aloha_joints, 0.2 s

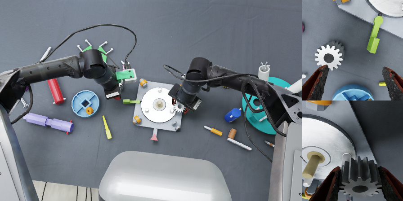R joints 25 163 -89 -2 -83 103, 403 -53 73, -23 12 -97, -49 -87 1, 42. L joints -28 143 -75 11 74 2, 443 178 90, 2 -17 -98, -94 -34 4, 63. Camera 159 23 1027, 26 3 -96, 10 -99 0
[-0.490, 2.494, -1.316, 0.199, 1.300, 0.036, 0.76, 0.443, 2.843, -1.548, -0.035, -1.442, 1.802, 0.50]

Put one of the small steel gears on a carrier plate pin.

[-0.504, 2.479, -1.340, 0.226, 1.269, 0.038, 0.77, 0.443, 2.852, -1.534, -0.037, -1.430, 1.838, 0.33]
